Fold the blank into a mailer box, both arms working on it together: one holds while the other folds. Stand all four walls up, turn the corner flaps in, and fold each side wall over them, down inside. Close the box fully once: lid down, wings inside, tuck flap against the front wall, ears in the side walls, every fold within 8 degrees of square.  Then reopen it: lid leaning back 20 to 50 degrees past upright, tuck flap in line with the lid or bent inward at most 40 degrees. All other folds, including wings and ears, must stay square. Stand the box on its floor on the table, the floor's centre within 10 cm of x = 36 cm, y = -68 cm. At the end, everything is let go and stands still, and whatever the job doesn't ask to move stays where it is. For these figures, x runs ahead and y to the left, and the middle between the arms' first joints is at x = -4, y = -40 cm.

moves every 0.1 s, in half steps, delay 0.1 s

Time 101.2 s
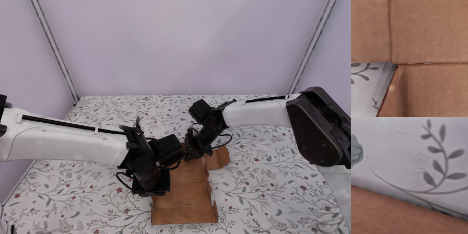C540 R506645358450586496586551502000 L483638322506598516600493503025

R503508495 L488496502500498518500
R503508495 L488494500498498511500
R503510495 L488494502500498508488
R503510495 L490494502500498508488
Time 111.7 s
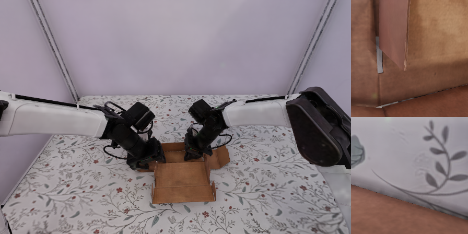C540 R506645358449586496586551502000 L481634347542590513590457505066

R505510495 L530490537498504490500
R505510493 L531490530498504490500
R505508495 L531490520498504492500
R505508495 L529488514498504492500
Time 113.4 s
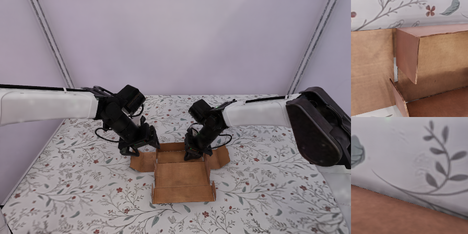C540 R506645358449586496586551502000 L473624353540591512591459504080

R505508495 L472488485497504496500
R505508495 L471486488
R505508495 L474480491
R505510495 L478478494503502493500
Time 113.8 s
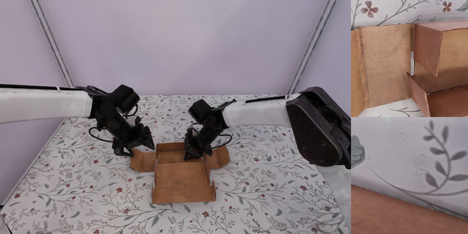C540 R506645358449586496586551502000 L469625352539592511592461504080

R505510495 L480480494503502493500
R505508495 L480484492501502494500
R505508495 L480484494501500494500
R505510495 L486484493501502494500
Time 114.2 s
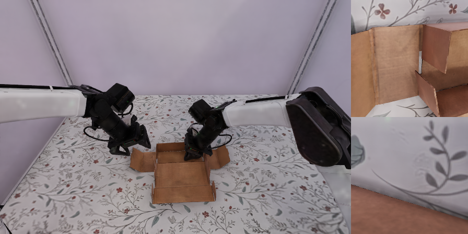C540 R506645358449586496586551502000 L466624352539591512592460504080

R505508495 L492486491501502494500
R505508495 L498486492501502494500
R505510493 L498486492501502494500
R505510495 L498488492501502494500
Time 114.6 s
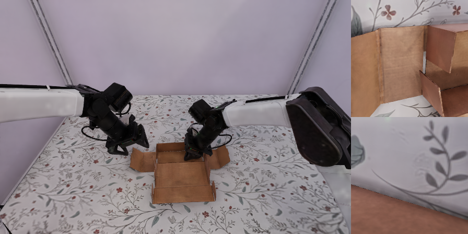C540 R506645358449586496586551502000 L465624352539591512592461505080

R505508495 L498486492501502494500
R505510495 L499488494501502494500
R505510495 L502490498
R505508495
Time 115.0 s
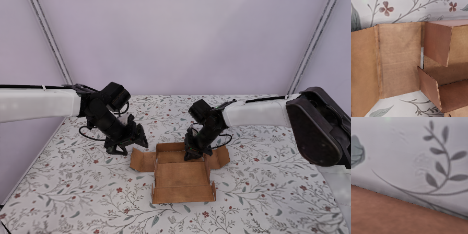C540 R506645358449586496586551502000 L465622352541591512591459504080

R505510495
R505508495
R505510495
R505508495
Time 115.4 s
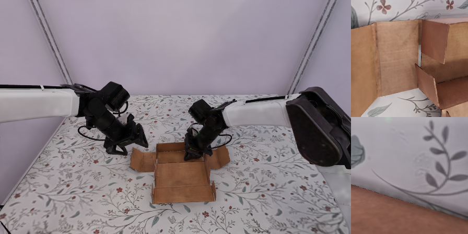C540 R506645358449586496586551502000 L465622351541590511591458504080

R505508495 L504510518503502485500
R505508495 L504516532508506468500
R505510495 L498528541508504462500
R505508495 L495530546510504459500
R505508495 L497530546510504461500
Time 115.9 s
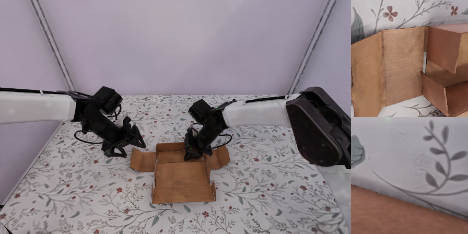C540 R506645358449586496586551502000 L462626354552584512584447505080

R505510495 L497538544509502463500
R505508495 L511554533503500475500
R505508495 L525562521502500487500
R505510495 L548550513501502494500
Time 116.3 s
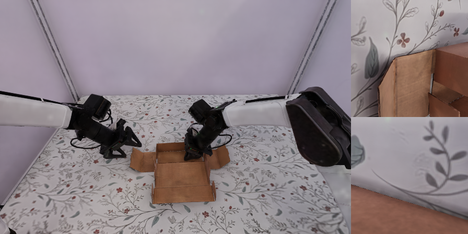C540 R506645358449586496586551502000 L459632358562577515578437505080

R505510495 L558536506499500496500
R505508495 L564524503
R505508495 L560518506
R505508495 L553514512498496500500
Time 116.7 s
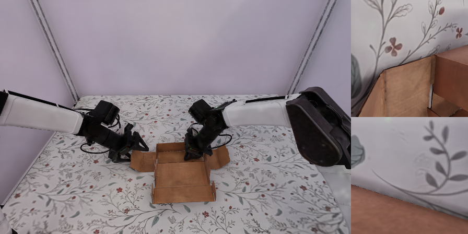C540 R506645358449586496586551502000 L467637357564576513576435503080

R505510495 L548508517
R505510495 L545502519
R505510495 L542502518
R505508495 L536500515500496502500
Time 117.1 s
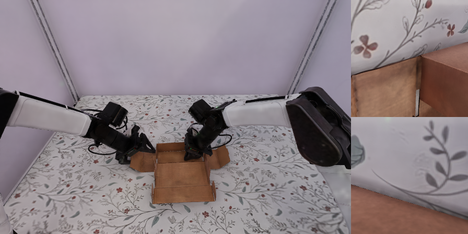C540 R506645358449586496586551502000 L471638357563576512577436504080

R505508495 L530494516498496502500
R505510495 L528490515498496509500
R505508495 L524488509495494515500
R505510495 L523492503495494526500
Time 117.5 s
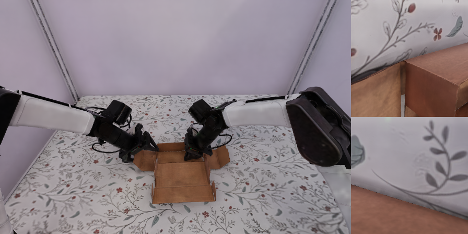C540 R506645358449586496586551502000 L474636358563577512577436504080

R505508495 L522496499492494532500
R505508495 L522500499492494540500
R505510495 L522504499491492547500
R505508495 L522512498492492551500
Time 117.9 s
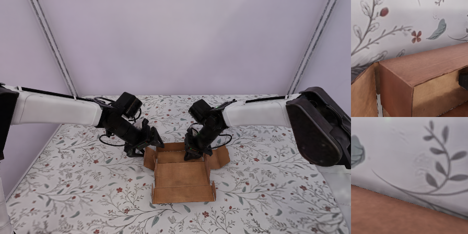C540 R506645358449586496586551502000 L479632359554583512584446503080

R505510495 L519518494492492551500
R505508495 L507522493492492542500
R505510495 L501522496492492532500
R505508495 L500520500495492526500
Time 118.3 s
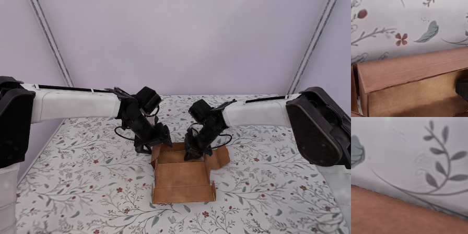C540 R506645358449586496586551502000 L485631359538592511592461503080

R505508495 L507516505498494519500
R505508495 L515512505499496516500
R505510495 L519510502499496515500
R505510495 L519510504500496512500
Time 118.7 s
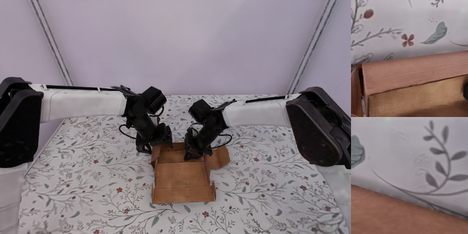C540 R506645358449586496586551502000 L485631359532594511594467503080

R505508495 L519510504500496512500
R505508493 L513512503500496510500
R505508495 L509512504500496508500
R505510493 L504512501500496508500
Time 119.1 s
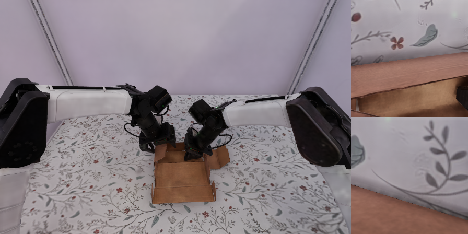C540 R506645358449586496586551502000 L487631360530595511595469503080

R505508495 L504512501500496508500
R505508495 L505512503499496506500
R505510495 L507512503499496506500
R505508495 L504512501499496504500
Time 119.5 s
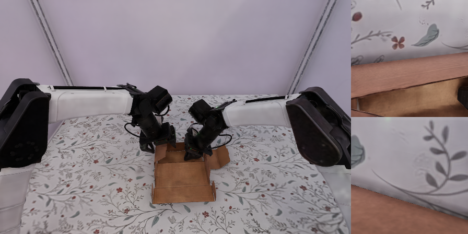C540 R506645358449586496586551502000 L488631360529595511596471503080

R505510495 L502508500
R505508495
R505510495
R505508495
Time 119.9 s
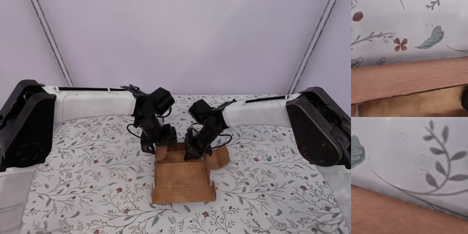C540 R506645358449586496586551502000 L488633360527596511596473505080

R505508495
R505510495 L493480495498500502500
R505508495 L482462491496502503500
R505510495 L482444491
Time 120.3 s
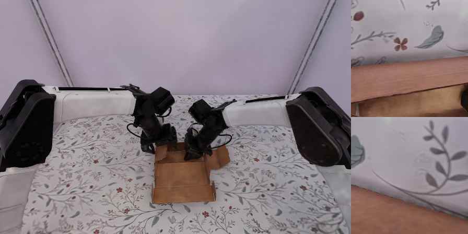C540 R506645358449586496586551502000 L488631360526596511596473505080

R505508495 L482434493500500500500
R505508495 L490440500
R505508495 L497448505505500497500
R505510493 L495462505507500494465
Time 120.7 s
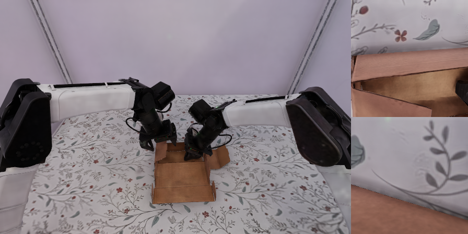C540 R506645358449586496586551502000 L487627359525596509597475506080

R505510495 L493478504505500495465
R505508495 L505490503505500495477
R505510495 L519494502505500495500
R505508495 L530508506507500494500
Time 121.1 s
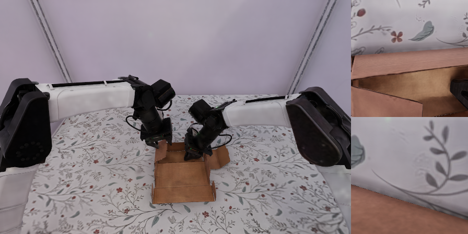C540 R506645358449586496586551502000 L488626360525596510596474505045

R505510495 L537522509507500494500
R505510495 L528540508506500499500
R505510495 L512552508502498502500
R505510493 L489510504508496511500
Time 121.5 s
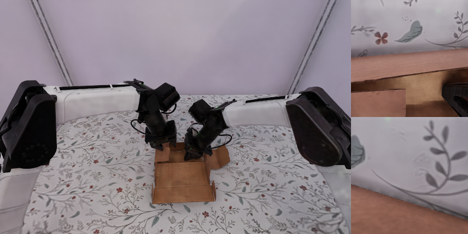C540 R506645358449586496586551502000 L492629359526596511596473505045

R505510495 L473466497514494518500
R505508495 L454452493512496528500
R505510495 L443440489509500535500
R505508495 L434444499509500535500
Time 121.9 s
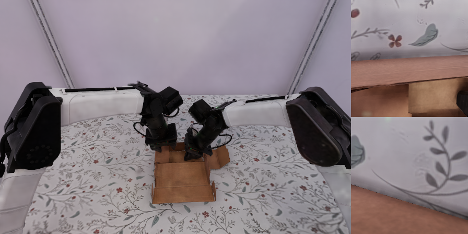C540 R506645358449586496586551502000 L489629359516598514598484505045

R505508495 L425464503507500535500
R505510495 L439496502504500530500
R505508495 L458512506504502522500
R505508495 L482534510506502511500
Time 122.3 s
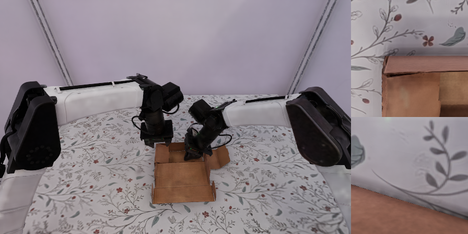C540 R506645358449586496586551502000 L483626360503598517600496506045

R505510493 L492554510505504505500
R505510495 L493558507
R505510495 L491564504501504504500
R505508495 L491556506
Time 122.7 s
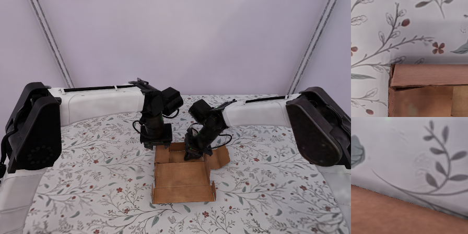C540 R506645358449586496586551502000 L482631360502598518600497506045

R505508493 L489546504
R505510495 L482540502499504504500
R505510495 L478536501499504506500
R505510495 L473534499499504506500
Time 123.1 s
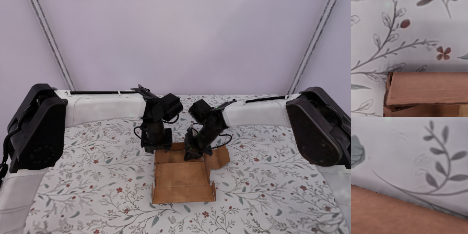C540 R506645358449586496586551502000 L482636360502598518600496506045

R505508495 L473534497499504506500
R505508495 L473528497497504507500
R505508495 L475518499499502506500
R505510495 L482514502
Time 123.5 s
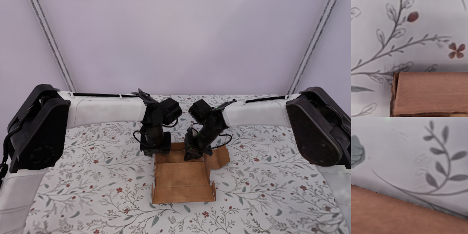C540 R506645358449586496586551502000 L481639359501599517600498505045

R505510495 L484512501
R505510495 L488512502
R505508493 L490512502
R505508495 L492512502499502504478
R505508495 L491510504499502504478
R505508495 L491506506501502504486
